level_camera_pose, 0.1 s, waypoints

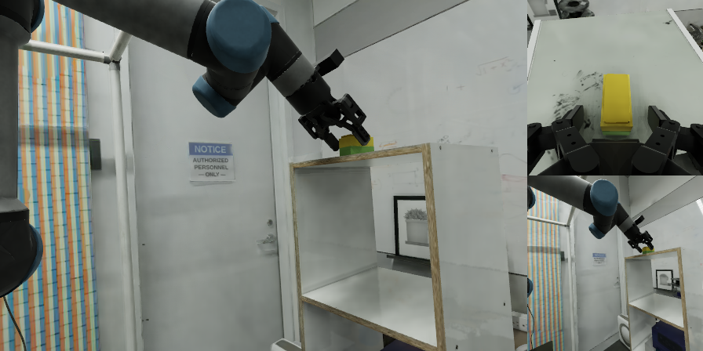R 178 -71 595, 63 71 31, 45 0 -89, 73. Camera 257, 0 -3 100, 100 7 0
R544482399563571531545500411073

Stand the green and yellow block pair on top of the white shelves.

R531466392563571532546500411085
